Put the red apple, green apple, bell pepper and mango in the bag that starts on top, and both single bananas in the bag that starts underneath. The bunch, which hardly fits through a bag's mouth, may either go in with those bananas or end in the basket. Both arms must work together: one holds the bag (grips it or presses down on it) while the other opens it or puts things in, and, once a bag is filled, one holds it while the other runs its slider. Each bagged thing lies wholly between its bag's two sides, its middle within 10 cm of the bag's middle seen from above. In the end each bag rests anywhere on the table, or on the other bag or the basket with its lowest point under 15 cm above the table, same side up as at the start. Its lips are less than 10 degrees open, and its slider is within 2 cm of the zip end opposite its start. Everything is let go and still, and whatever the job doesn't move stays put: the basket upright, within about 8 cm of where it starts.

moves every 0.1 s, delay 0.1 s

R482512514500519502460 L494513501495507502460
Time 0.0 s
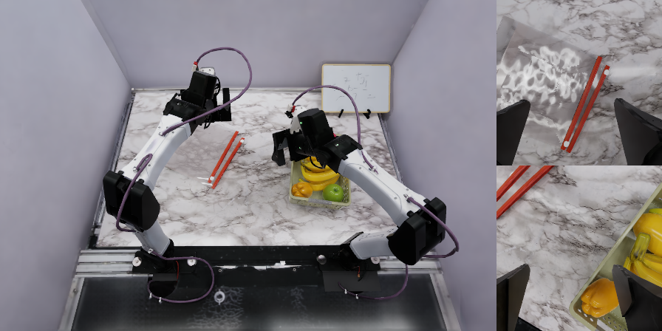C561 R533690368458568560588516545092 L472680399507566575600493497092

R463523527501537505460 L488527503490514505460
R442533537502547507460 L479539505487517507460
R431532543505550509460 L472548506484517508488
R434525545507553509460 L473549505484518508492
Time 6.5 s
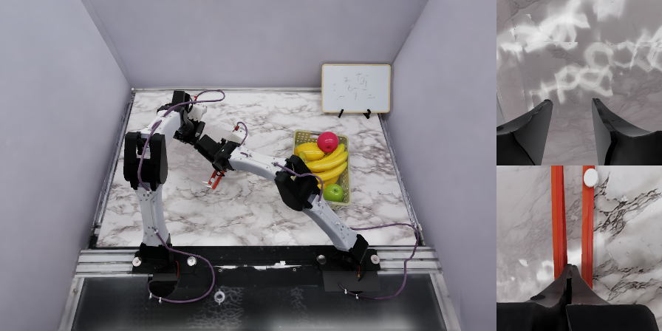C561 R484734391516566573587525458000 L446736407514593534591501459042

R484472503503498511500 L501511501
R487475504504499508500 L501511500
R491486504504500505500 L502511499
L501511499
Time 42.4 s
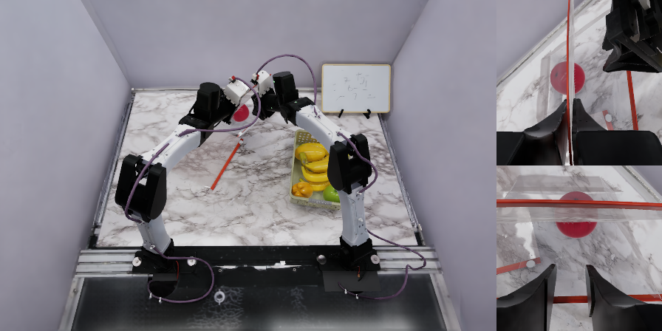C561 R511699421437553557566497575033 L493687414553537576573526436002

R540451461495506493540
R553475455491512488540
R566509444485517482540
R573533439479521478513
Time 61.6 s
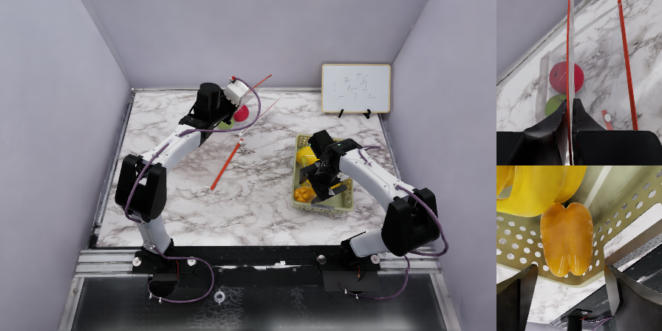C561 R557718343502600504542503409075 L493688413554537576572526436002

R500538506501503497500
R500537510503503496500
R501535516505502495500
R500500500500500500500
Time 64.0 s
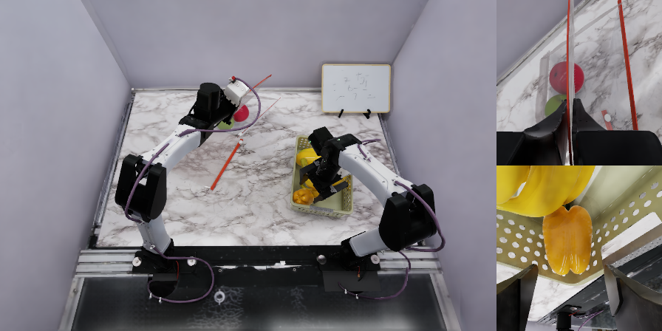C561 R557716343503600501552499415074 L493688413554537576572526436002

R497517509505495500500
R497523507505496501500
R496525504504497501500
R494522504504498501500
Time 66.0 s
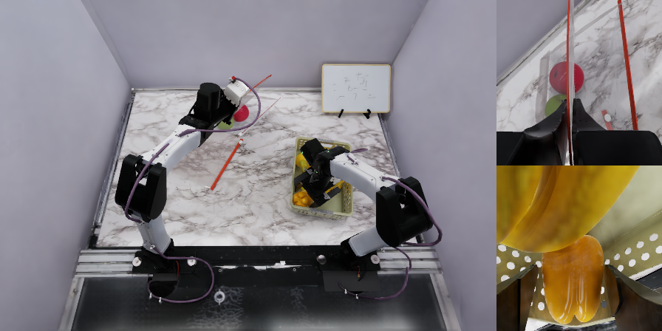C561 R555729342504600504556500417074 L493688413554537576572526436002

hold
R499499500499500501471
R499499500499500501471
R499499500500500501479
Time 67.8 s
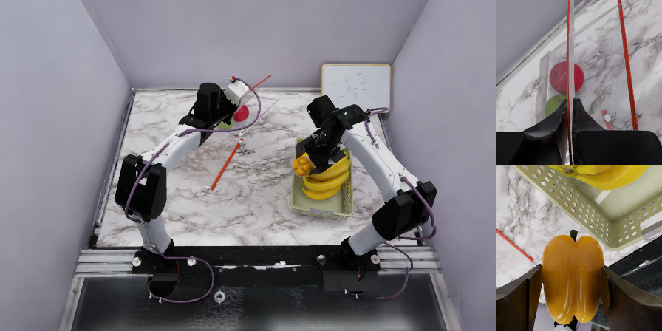C561 R547691360497598519558517420061 L493688413554537576572526436002

R452475583530496506490
R451472586531497506490
R450470587532497506490
R450470587532496506490
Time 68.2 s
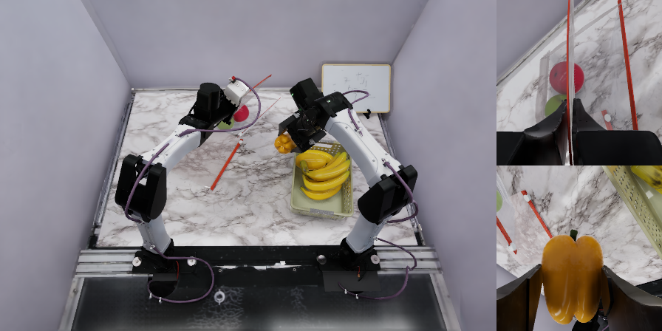C561 R533686381489591541559539429061 L493688413554537576572526436002

R450470585532496506490
R452471581530496506490
R452472578528497506490
R466477557522498504490
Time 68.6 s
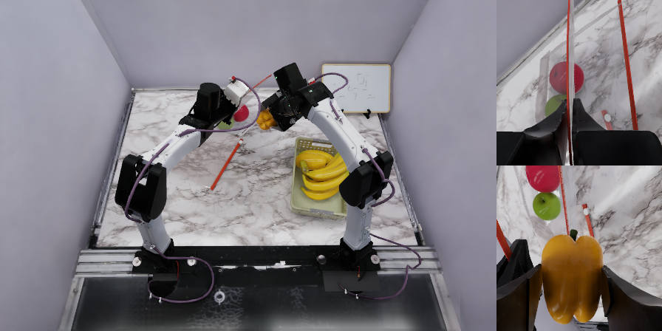C561 R519681402482579559559556443061 L493688413554537576572526436002

R480481537516499503490
R494484519511500501490
R498482515510501501490
R498483514509501501490
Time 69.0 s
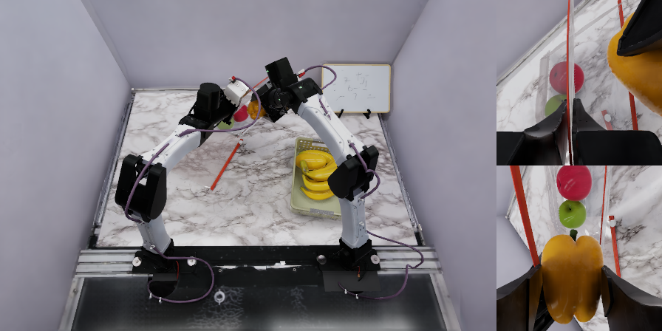C561 R514681408480575563559561447061 L493688413554537576572526436002

R498483514509501501490
R498484513508501501490
R498490510506501501490
R499497506503500500490
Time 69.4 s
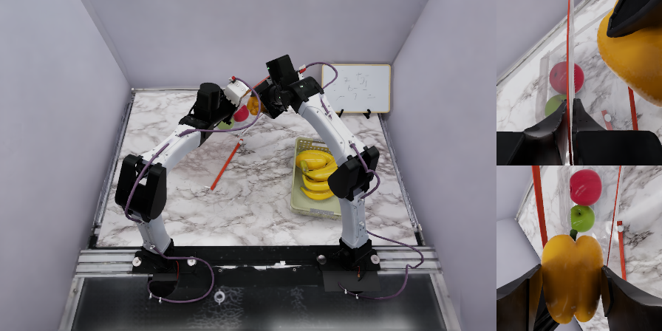C561 R514676411480570569558565451061 L493688413554537576572526436002

R499503502
R499505500
R500506499
R500505499
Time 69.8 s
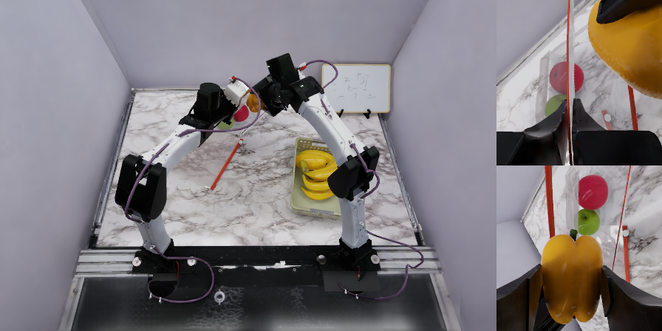C561 R514676412480569570558566452061 L493688413554537576572526436002

R500502498
R500502498
R500502498
R500502498
R500502498
R500502498
R500502498
R500502498
R500502498
R500502498
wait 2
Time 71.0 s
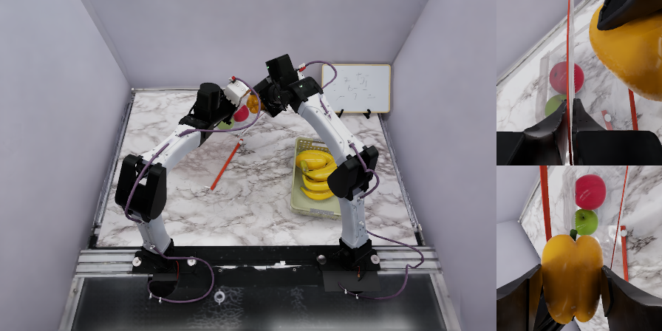C561 R514677411480570569559565452061 L493688413554537576572526436002

hold
R500498499
R497512505499501499490
R493525510499503497490
R493529512498503496490
R489540515497503495490
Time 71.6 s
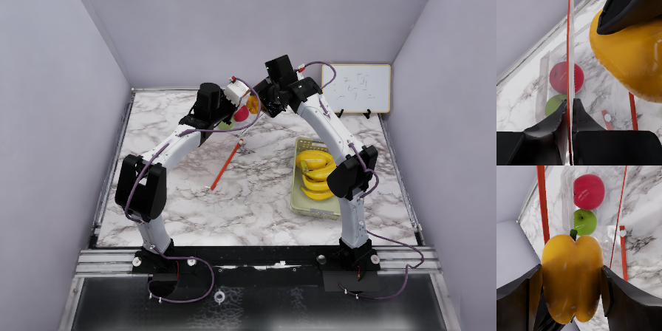C561 R512683412482572567560562450061 L493688413554537576572526436002

R489540516497503496490
R490533517499504497490
R493516515502504499490
R493507515504504500490
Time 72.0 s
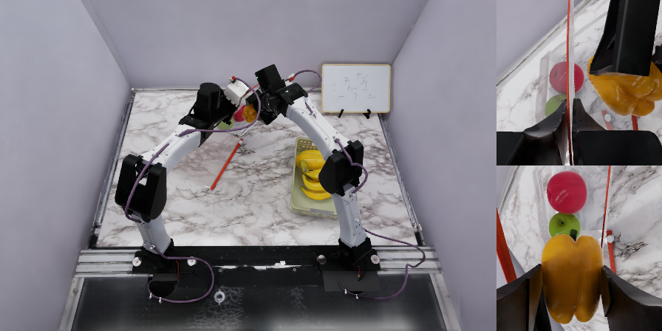C561 R510696414486577563563556446061 L493688413554537576572526436002

R493502515506503502490
R493504516505503502490
R493507515505503501490
R495509512503503500490
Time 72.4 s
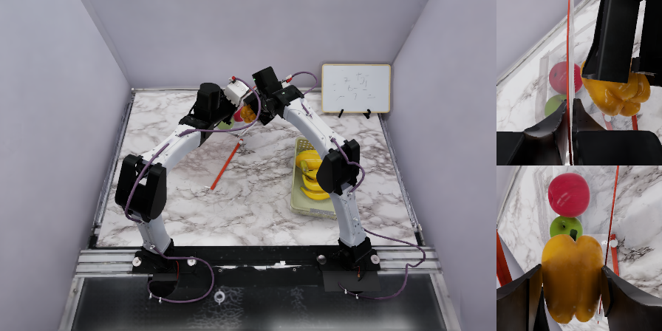C561 R508696416485575565562558448061 L493688413554537576572526436002

R496510510502502500490
R496509508
R496509508502502500490
R496512508
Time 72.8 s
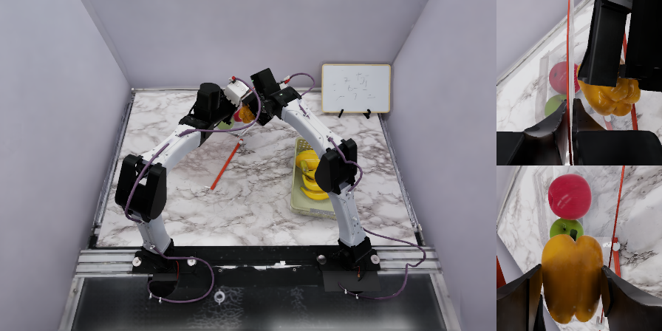C561 R507698417485574565562559448061 L493688413554537576572526436002

R496514507
R497513506
R499509506
R499506506501503500514
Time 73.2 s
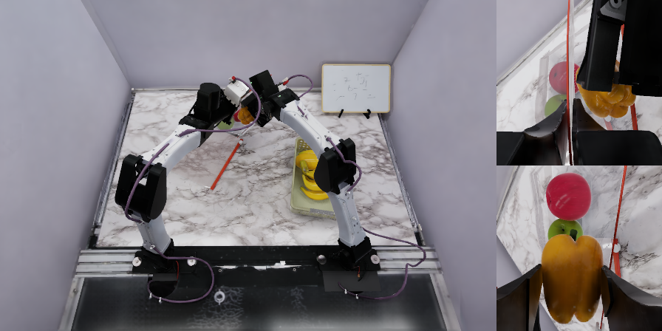C561 R506700417485574565562558448061 L493688413554537576572526436002

R500505506501503499513
R500505506501503499512
R501506505500503499506
R501506505500502499506
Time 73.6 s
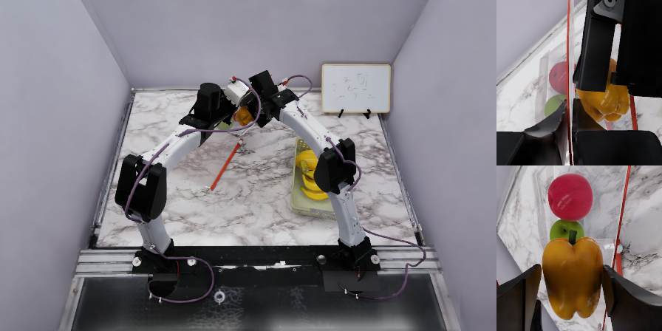C561 R506700418485574566562559448067 L493688413553538576572526436002

R502505505500502499506
R503505504500502499506
R504504503500502499506 L501499500
R505504503500502499506 L502498500
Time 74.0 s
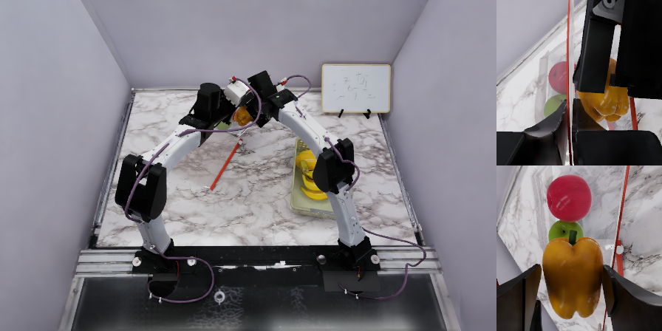C561 R505700418484574566562559449067 L493688414552538576573527437002

R504504503500502499506 L502498500
R503504502499502499506 L503498500
R502504501499502499506 L503498500
R503504501499501499506 L503498499
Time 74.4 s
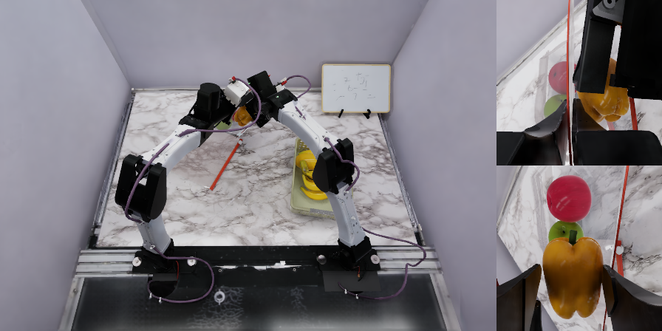C561 R505700418485573566562559448067 L492688414552538576573527437002

R503503501499501499506 L503498499
R504502500499501499506 L503497499
R503502500499501499506 L503497499
R503502500500501499506 L503497499
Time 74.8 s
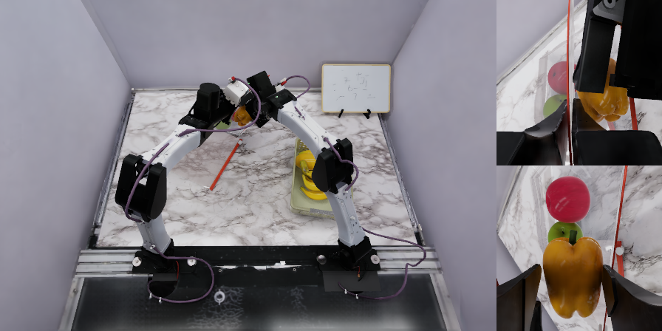C561 R505700418485574566561559448067 L492688414552538576573527437002

R503502500500500499506 L503497499
R503502500500500499506 L503498499
R503502500500500499506 L503498499
R503502500500500499506 L503497499
R503502500500500499506 L503498499
R503502500500500499506 L503498499
R502501500500500499506 L502497499
R502501500500500500506 L502496499
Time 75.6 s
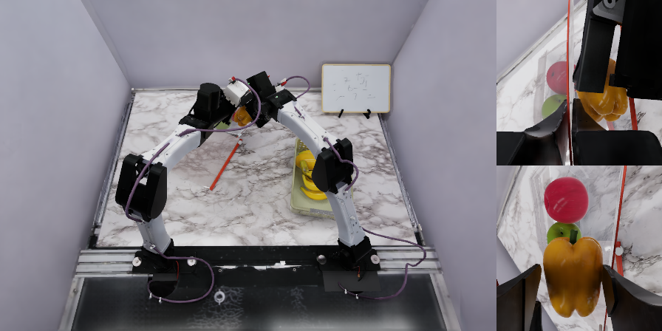C561 R505701418486574566561559447067 L492689414552539576573526437001

R502500500500500500506 L502496499
R502500500500500500506 L502496499
R502500500500500500506 L502496499
R502500500500500500506 L502496500
R502500500500500500506 L502496500
R502500500500500500506 L502496500
R502500500500500500506 L501496500
R501500500500500500506 L501496500
R502500500500500500506 L501496500
R503497499500500499518 L501496500
R505495497499500499518 L501496500
R506492497500500500517 L501496500
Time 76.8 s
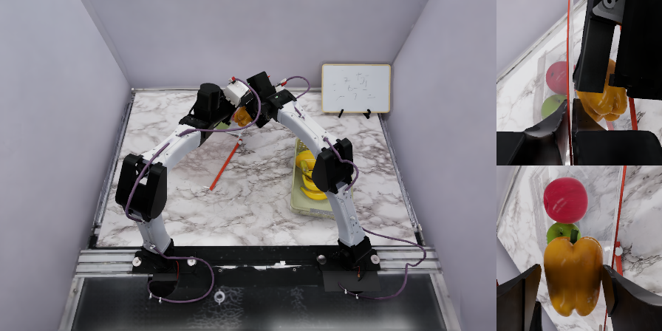C561 R505701418486574566561559447067 L492689414552539576573526437002

R507488496500500500517 L501497500
R507488497500500500517 L501496500
R506488497500500500517 L500497500
R505489498501499500517 L500497501
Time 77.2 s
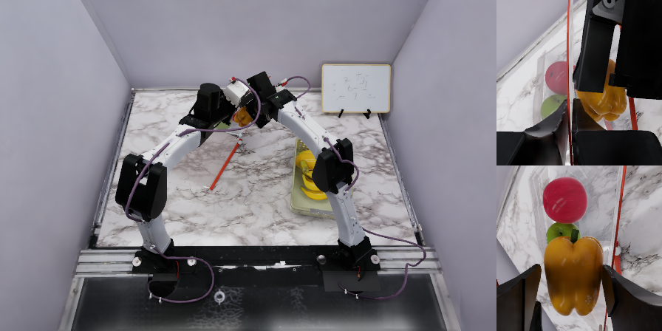C561 R505701418487574566561558446067 L493689414553539575572525436002

R505489498501499500517 L499497501
R505489498501499500517 L499497501
R504489498501499500517 L499497501
R504489498501499501517 L499497501
R503490499501499501517 L498497501
R501491499501499501517 L497498501
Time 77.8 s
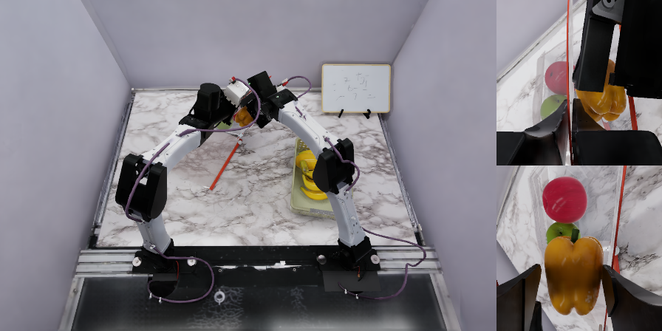C561 R507700417488575565561558446067 L494688413555538575572525435002

R499492499501498501517 L495499502
R498494499501498501517 L494501502500497502499
R498494499500498501517 L494501502500497502499
R498494499500499501517 L494501502500497502499
R497494499500499501517 L494501502500497502499
R497495499500499501517 L494501501500497502499
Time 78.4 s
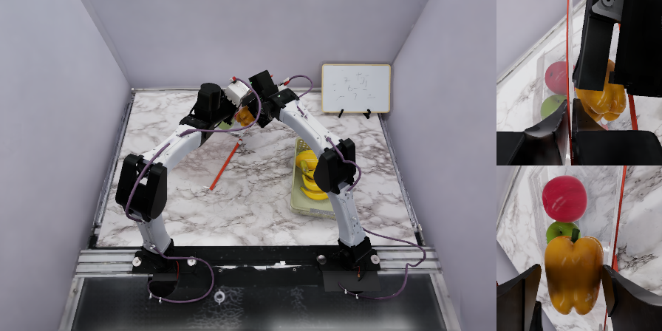C561 R507700417488574566562558446067 L495688413555537575572525435002

R497495499500499501517 L494502502500497502499
R497498500500499501517 L494504502499497502499
R498499500500499501517 L495505502
R497500500500499501517 L496506502
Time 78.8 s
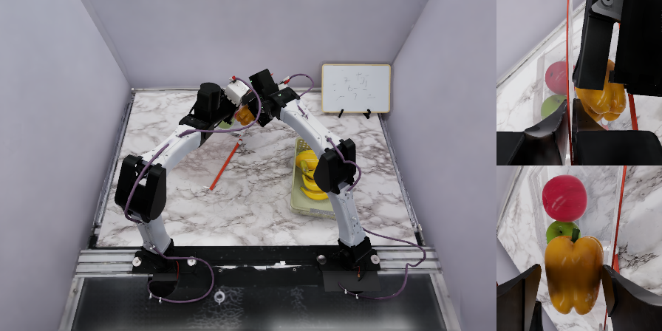C561 R507698417487574566562558447067 L495686413555536575572525435002

R498500500500499501517 L497506501
R498501500500500501517 L497506501
R498500500500500501517 L498506501
R498500500500500501517 L498506501
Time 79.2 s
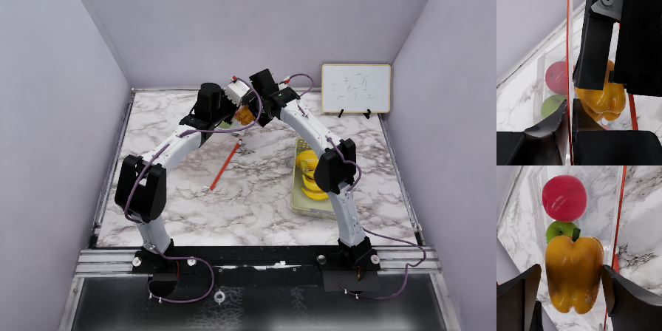C561 R507698417487574566562558447067 L495686413555536576572526436002

R498500500500500501517 L498506501
R498500500500500501517 L498506501
R498500500500500501517 L498506501
R498500500500500501517 L498506501
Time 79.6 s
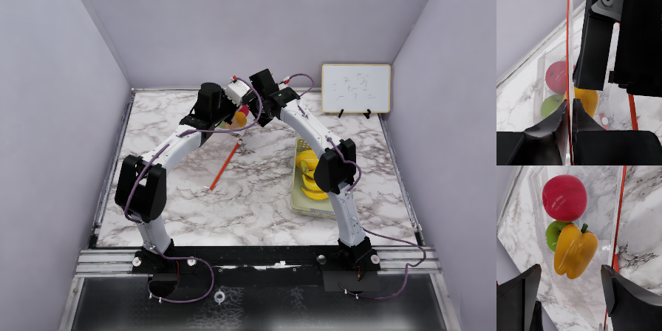C561 R507698417487574566562558447068 L495686413554536576572526436002

R498500500500500501517 L498505501
R498500500500500501517 L498505501
R498500500500500501517 L499505501
R499500500500500500517 L499505500
R499501500500500500517 L499505501
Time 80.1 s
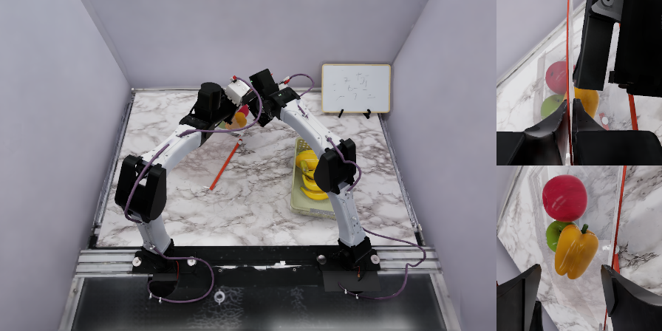C561 R507698417487574566562558447068 L494686413554537576572526436002

R506486493499500500483 L499505500
R514472486498500499483 L499505500
R523458480500494498509 L499505500
R528442477503489497522 L502504500
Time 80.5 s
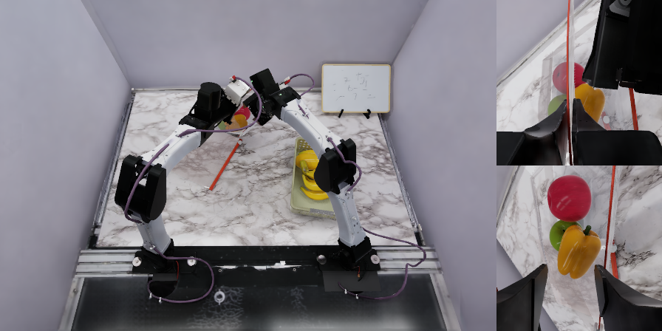C561 R509697416487576564562556446057 L494687413553537576573526436002

R532451474507475493519 L502504500
R534472471510463488500 L501503500
R534501469509456484500 L502503500
R531516472508454483500 L502503500
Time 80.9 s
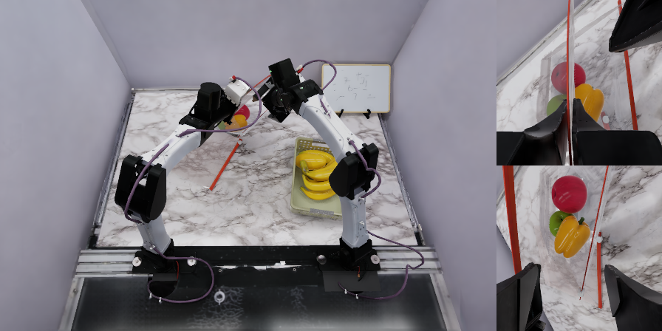C561 R522687408478574563577553465075 L494687413553537576573525437002

R529517476509453484500 L502503500
R529514476511453486500 L502503500
R530509477512453487500 L502503500
R530506477513453487500 L501503500
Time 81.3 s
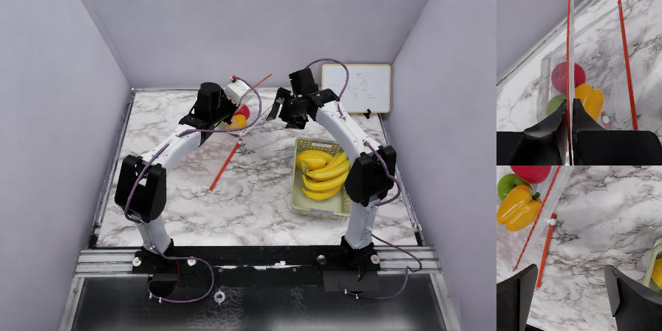C561 R534697401467578552592540499075 L494687413553537576573526437002

R529506478513453487500 L501502500
R530510476512453487500 L501502499
R532514474510453486500
R533516471508453486500
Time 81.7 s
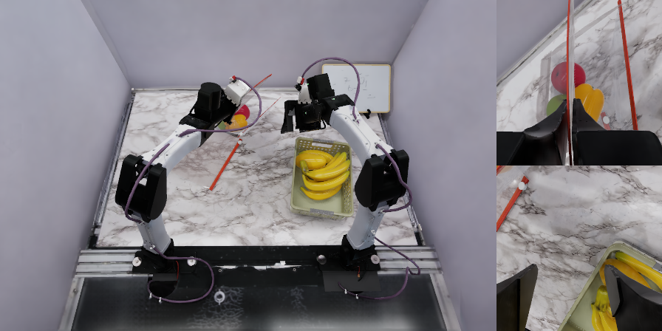C561 R546701396458580543587524542075 L494687413553537576573526437002

R534517469507453486500
R534518467506453486500
R533518467506453486500
R532517467506453487500
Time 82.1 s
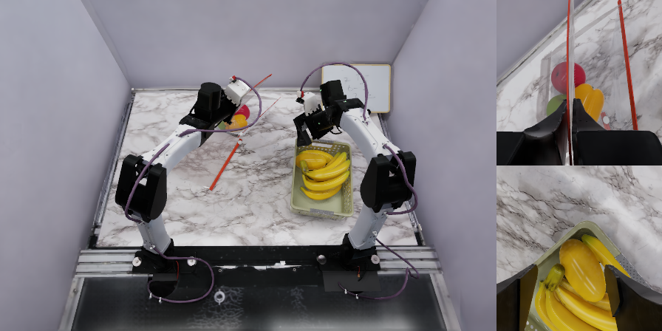C561 R558708389456585530567508574075 L494687413553537576573526437002

R530516468504459489500
R529516468501466491500
R518510475500476494500
R507504481499484498500
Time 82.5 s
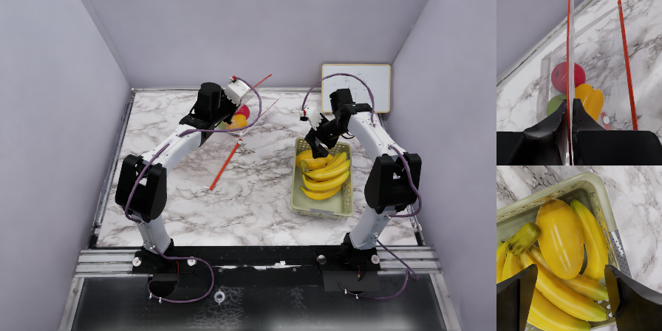C561 R568713383458589520544501590075 L494687413553537576573526437002

R498499486499490500500
R496497488499494501500
R495497488498496502500
R495497488498497502500
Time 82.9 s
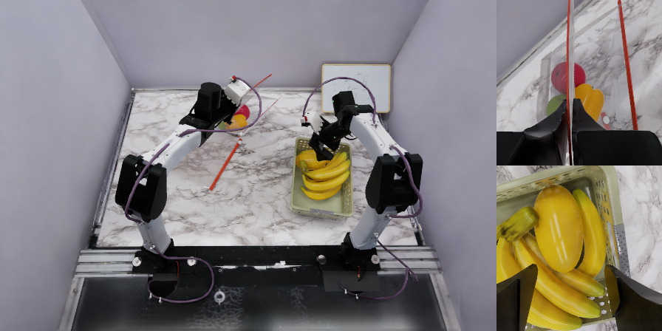C561 R568713383458589519539499592075 L494687413553537576573526437002

R495498489497498502500
R495499492498498502500
R495501495
R497501497
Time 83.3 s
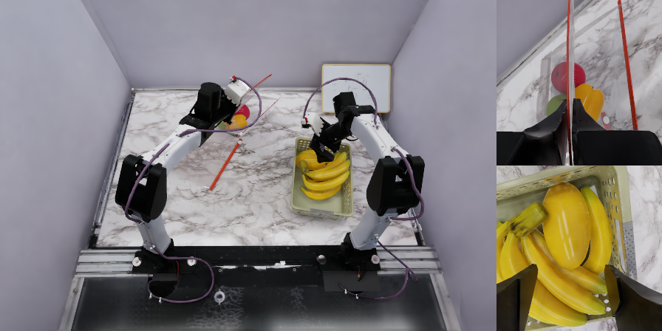C561 R568712380457589516538501593075 L494687413553537576573526437002

hold
hold
hold
hold
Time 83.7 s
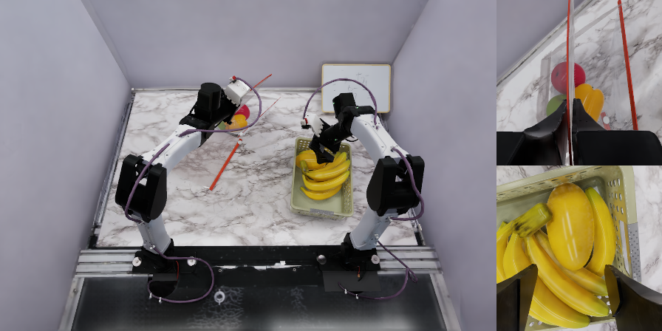C561 R567713380456588516537502593075 L494687413553537576573526437002

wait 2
R492511507502498500500
R485520512503496500500
R483522514504495500500
R484527515503497500500
R488530514
R491533512
